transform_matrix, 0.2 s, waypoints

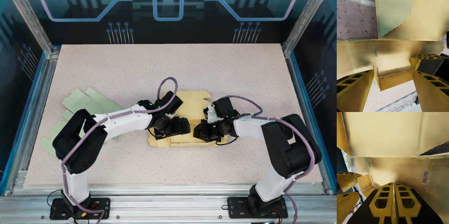R 275 -108 14, 16 61 -77, -1 -78 -62, 0. L 269 -28 50, 13 -40 -91, 2 -92 40, 75. Camera -163 7 951, 50 -1 -86, -1 -100 0
right matrix: 0.988 -0.009 0.155 0.275 -0.103 -0.783 0.614 -0.108 0.116 -0.622 -0.774 0.014; gripper: 0.000
left matrix: 0.992 0.022 0.126 0.269 0.071 -0.916 -0.395 -0.028 0.107 0.401 -0.910 0.050; gripper: 0.075

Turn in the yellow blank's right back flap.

right matrix: 0.991 -0.027 0.133 0.272 -0.103 -0.787 0.608 -0.108 0.088 -0.616 -0.783 0.007
left matrix: 0.996 0.019 0.086 0.266 0.052 -0.912 -0.407 -0.029 0.070 0.410 -0.910 0.053
